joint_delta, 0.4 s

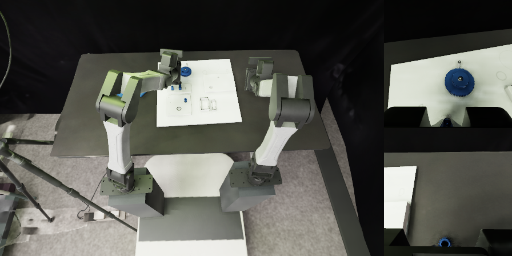R joints -9 103 49 15 -4 -3, 433 -310 27, 78 -6 -62, -7 -100 1, 32. L joints -25 118 75 5 -8 -8, 485 44 40, 76 -20 -62, -24 -97 3, 10. Camera -192 2 830, 46 -2 -89, -6 -100 -1

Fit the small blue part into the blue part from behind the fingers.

R504513512501504503499 L502508504504503502490
